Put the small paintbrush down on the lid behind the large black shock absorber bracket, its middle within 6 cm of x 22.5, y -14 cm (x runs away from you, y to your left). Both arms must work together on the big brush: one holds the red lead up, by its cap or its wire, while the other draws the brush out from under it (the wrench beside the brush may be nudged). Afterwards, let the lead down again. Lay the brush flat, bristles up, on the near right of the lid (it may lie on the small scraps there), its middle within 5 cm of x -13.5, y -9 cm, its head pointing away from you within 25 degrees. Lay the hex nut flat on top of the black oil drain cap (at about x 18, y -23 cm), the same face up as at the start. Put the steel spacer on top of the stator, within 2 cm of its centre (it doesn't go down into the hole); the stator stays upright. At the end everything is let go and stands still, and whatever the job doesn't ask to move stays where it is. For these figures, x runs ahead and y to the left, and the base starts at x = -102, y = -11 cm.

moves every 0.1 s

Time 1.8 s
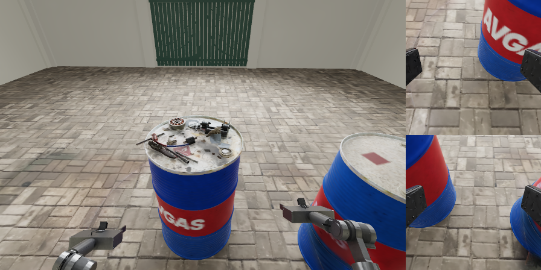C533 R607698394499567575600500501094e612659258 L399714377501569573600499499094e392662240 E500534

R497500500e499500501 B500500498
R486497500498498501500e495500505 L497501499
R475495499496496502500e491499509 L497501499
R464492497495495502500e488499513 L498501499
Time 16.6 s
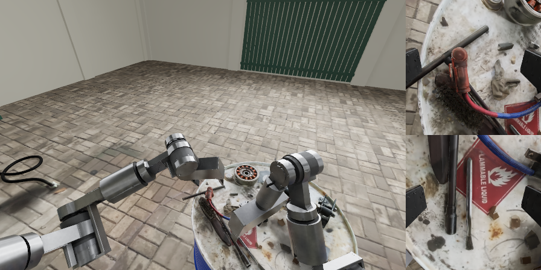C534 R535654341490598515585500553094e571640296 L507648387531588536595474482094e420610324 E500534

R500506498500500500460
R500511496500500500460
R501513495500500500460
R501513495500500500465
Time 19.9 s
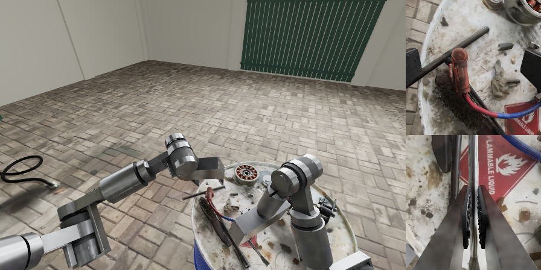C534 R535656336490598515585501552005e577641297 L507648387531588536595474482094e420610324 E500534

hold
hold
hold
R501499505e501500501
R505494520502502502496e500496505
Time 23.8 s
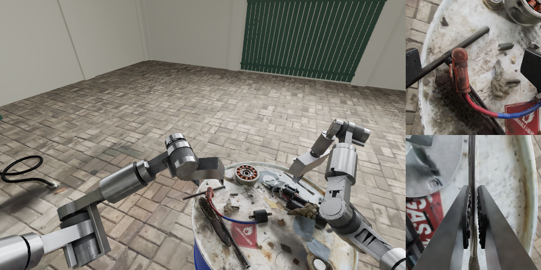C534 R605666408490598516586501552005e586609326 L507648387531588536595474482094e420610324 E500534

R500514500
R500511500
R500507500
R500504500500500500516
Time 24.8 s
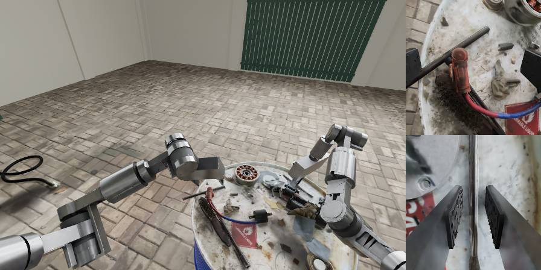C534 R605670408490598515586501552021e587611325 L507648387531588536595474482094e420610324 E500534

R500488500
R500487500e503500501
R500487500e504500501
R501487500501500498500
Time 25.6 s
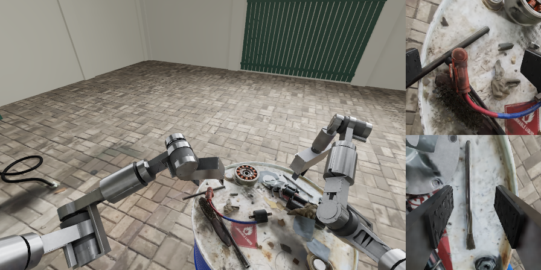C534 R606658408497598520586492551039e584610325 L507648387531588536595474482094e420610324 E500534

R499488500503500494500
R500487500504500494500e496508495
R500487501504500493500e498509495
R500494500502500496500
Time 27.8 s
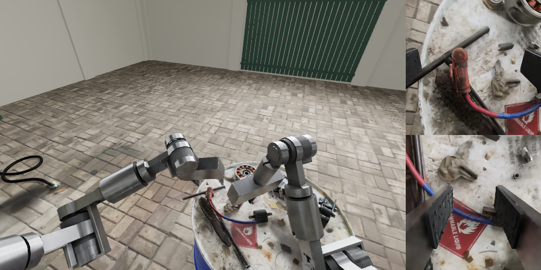C534 R537650366490596527591497542039e573634305 L507648387531588536595474482094e420610324 E500534

R459516430494494500500e496515483
R470515436494495499500e496512485
R479513447496495499500e497510487
R487509462497496499500e498507491
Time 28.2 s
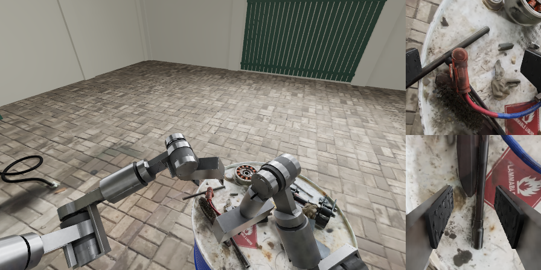C534 R524656339489597519588500548039e572640298 L507648387531588536595474482094e420610324 E500534

R493505478498498499500e498503495
R497502492e499501498
R499501498
hold
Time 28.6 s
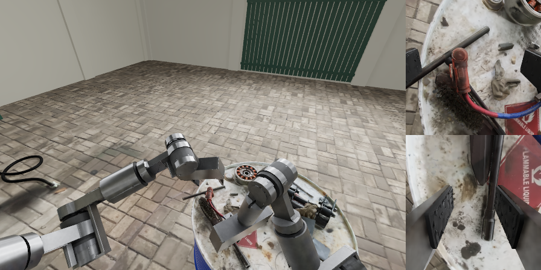C534 R522658333489598517587501550039e571640297 L507648387531588536595474482094e420610324 E500534

hold
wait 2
R499506498 L500505499500500500460
R498511496 L499511498500499500460
R498513495500499500500 L499514497500499500465
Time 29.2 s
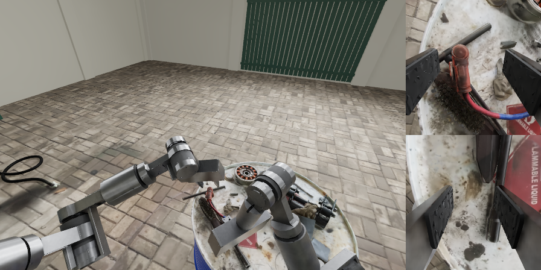C534 R521660331489598517586501550039e572642295 L507651386531588535595474482053e420612322 E500534

R498513496 L500514498500500500482
R499514497e510505499 L500514498500499500493e503514491
R499514498e512504500 L499514497e503515490
R500514499 L500514497
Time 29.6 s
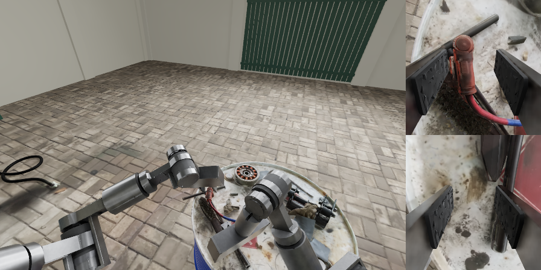C534 R520666330489598517586501551039e575644293 L507657385530588536595474483042e420616320 E500534

R500513500 L500514498
R504508504 L500514499
R508503507 L499515500
R505501509 L499510500e503509493
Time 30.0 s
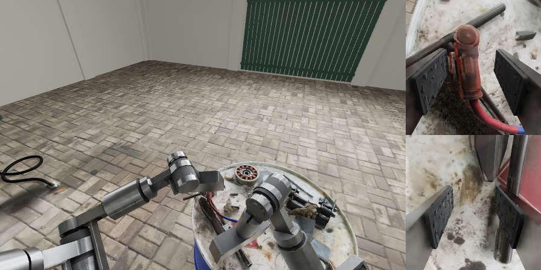C534 R522669332489598517586501551039e578645293 L506663385531588536595474483042e420619318 E500534

R501500511 L500507500e504509493
R498500512e503494511 L501504499499500499460
R496500512e503493512 L500501500500500499460
R496500512 L500500500500500500479
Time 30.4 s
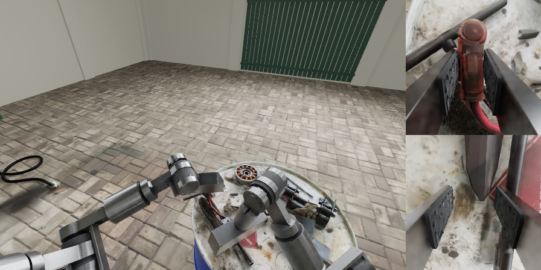C534 R521669336489598517586501551039e579643296 L507664385531588536595473483021e420621316 E500534

R495500512 L500501500500500501481
R494500512 L500497500501500501481
R494500512 L500495500501500502481
R494500511 L500494500
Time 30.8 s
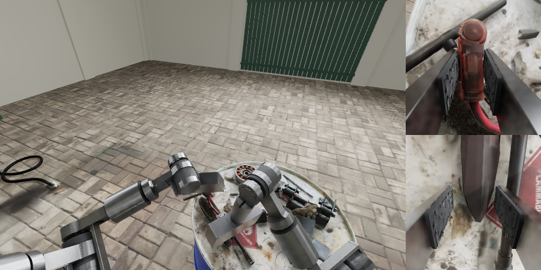C534 R519669342489598517586501550039e578641299 L506663385530588536595475483021e421620317 E500534

R494500511 L500493500501500502490
R496500507 L500496500
R497500506 L501496500
R496501507e502494509 L500496500501500502490
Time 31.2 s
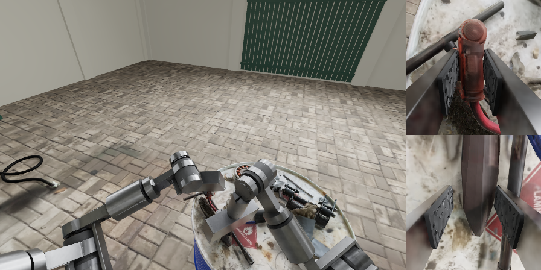C534 R517669345489598517586501551039e577639300 L506661385528589537596477483021e422619317 E500534

R496501507e503494509 L500496500e507500499
R496502505 L500495500e507500498
R497503505 L501494500501500502490
R498502503500499499462 L501494500
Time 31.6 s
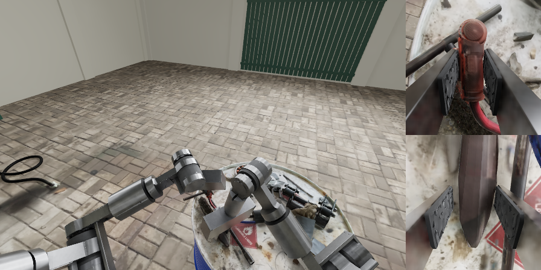C534 R515670348489598517586501551035e577638302 L507659385526589538596480483021e425618317 E500534

R500501501500499499462 L500494501501500502490
R500501500500500500470 L500496501
R501498497500500500470 L500496500501500502490
R503495494500500500470 L500495500
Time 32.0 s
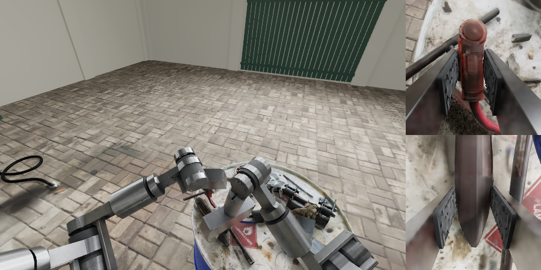C534 R515670348490598517586500551032e577638303 L507657385524589539597482482021e426617318 E500534

R503495493 L501493500501500502490
R503495493e506499503 L500493500501500503490
R503495493e506499504 L500493500
R504495494 L501493500501500502490
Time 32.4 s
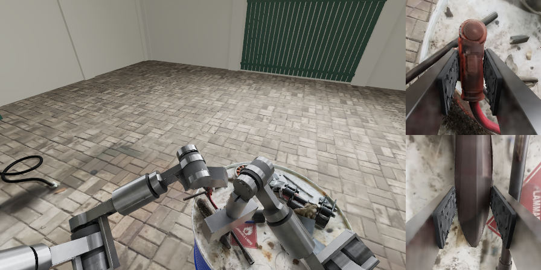C534 R516667344489598517586500551032e578638303 L507654385521589540597485482021e427615319 E500534

R502497497 L501496500
hold
hold
hold
R503500495
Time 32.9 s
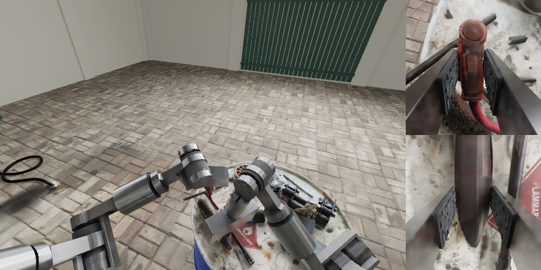C534 R517666343489598517586500551032e578638303 L507653385520589540597486482021e428614319 E500534

R505499490
R505499489
R505498489
R505498488
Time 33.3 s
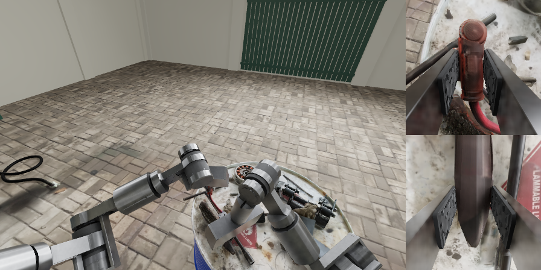C534 R519666339490598517586500551032e579639302 L507653385520589540597486482021e428614319 E500534

R505498488
R505499489
R505499489
R505498489
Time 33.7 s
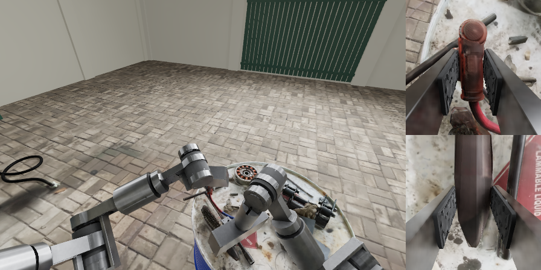C534 R521665334490598517586500551032e580641300 L507653385520589540597486482021e428614319 E500534

R505497489e507502500
R506498489e507501501
R506498489
R505498489 L499506501499500498490
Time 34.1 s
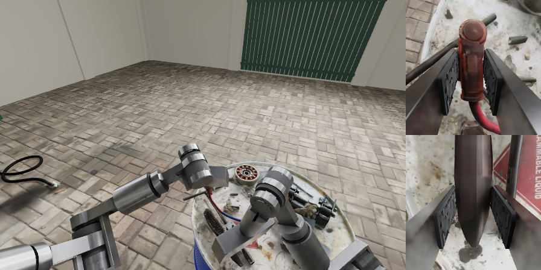C534 R524663330489598517586500551032e582641300 L507653385520589540597486482021e428614319 E500534

R505498490 L499511501499500496490
R507496492 L499513500498499496490
R507495494 L499513500498499496490
R505496496 L499513500498500496490
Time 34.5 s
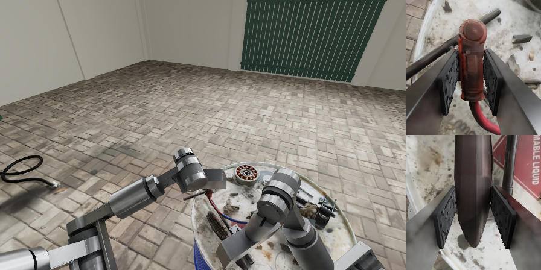C534 R526662326489598517586500551032e583642299 L506658385525589538597480483021e425618317 E500534

R504497499e507497507 L499513500498500496490
R503497500e508496508 L500511500498500496490
R504497500 L499512500498500496490
R504497499 L499510500
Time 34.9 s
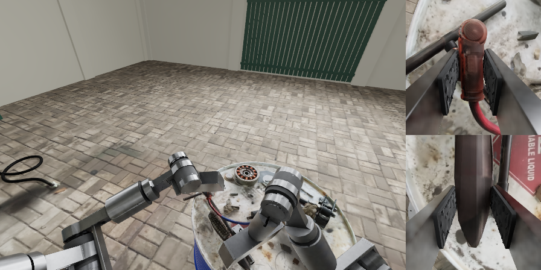C534 R528660325489598517586500551032e585641301 L506663385530588536595474484021e422621316 E500534

R503497499 L500507500
R503497500 L500503500500500500527
R504497500e507496507 L500501500500500500527
R503497500e508496507 L500496500500500500516
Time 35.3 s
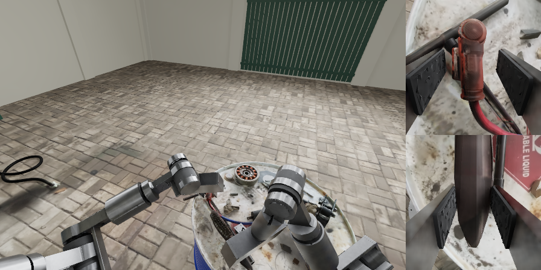C534 R530659325489598517586501551032e586640303 L506664385530588536595474484047e422622315 E500534

R503497501 L500492500
R502498500 L500492500
R502499500 L500493500
R502499500 L500493500
